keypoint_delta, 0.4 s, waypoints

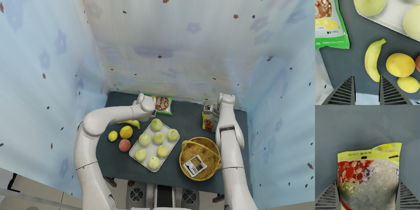R 398 1353 616, 6 100 6, 22 -7 97, 119. L -142 1226 611, -30 92 27, -23 20 -95, 51. Camera 1374, 1 87 48, 100 -1 0

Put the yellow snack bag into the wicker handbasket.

R501501499500498510498500491 L500500500499501495501500504
